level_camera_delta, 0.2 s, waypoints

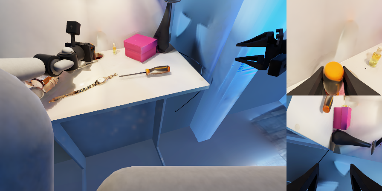R 307 224 412, -79 33 52, -28 -94 19, 44. L -234 300 588, 22 24 95, 98 -1 -22, 28. Base. Camera 348, 0 72 70, 100 0 0

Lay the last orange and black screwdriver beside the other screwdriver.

R500500500500500500502 L500466499499500500490 B501500497
